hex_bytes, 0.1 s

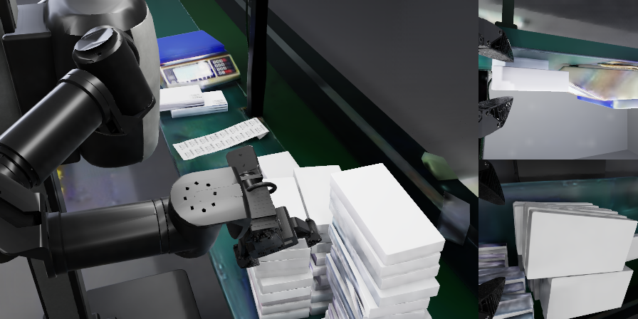R 79 700 709, 24 84 49, 93 -34 12, 92. L -305 880 1605, 71 5 70, 4 -100 3, 46. Camera 926, 0 57 82, 100 0 0

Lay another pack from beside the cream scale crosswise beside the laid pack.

80080080080080080000B800800806800800800D1A
